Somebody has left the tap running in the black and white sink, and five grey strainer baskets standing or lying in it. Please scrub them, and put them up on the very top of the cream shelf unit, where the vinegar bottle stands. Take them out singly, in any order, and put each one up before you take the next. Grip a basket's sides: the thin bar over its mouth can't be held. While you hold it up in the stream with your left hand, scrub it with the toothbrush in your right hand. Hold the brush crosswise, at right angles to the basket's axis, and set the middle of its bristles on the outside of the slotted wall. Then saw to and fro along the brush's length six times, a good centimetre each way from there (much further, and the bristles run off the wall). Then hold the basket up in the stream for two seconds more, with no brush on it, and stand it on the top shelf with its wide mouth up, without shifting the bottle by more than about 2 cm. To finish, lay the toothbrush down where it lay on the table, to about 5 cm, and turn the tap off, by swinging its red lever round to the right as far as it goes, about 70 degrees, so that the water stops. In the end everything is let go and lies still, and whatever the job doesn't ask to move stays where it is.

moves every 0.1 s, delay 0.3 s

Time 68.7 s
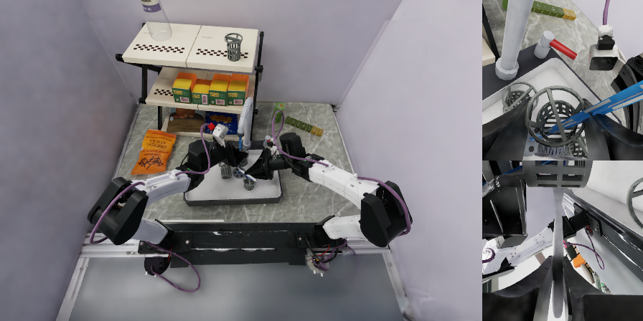C560 R509669337411545509540587470013 L507669362577514562561456434056

R508493485504500503490
R511492481504500503490
R508495485503499502490
R503500491
R497509500498499499490
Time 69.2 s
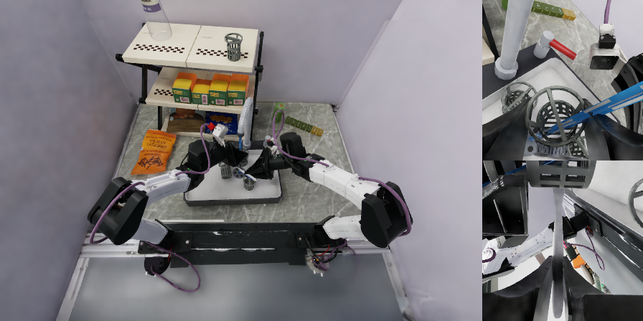C560 R510668335411544511540587472013 L507668362577514562561455435056

R493513506496499498490
R489515512495499498490
R487513516495499498490
R489506512
R492500507
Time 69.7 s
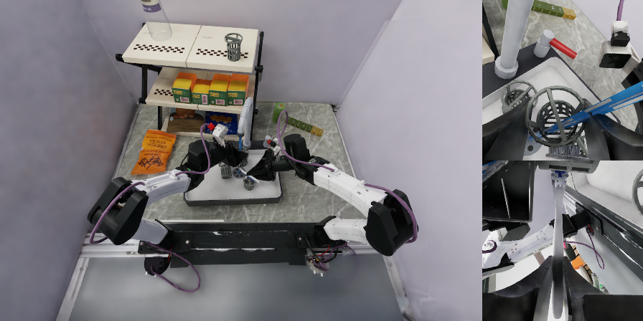C560 R511667334411543512539588472013 L507669362577515562561455435056

R499496497502499502490
R503493491504499503490
R506491486505499503490
R510490481505499503490
R507494485504499503490
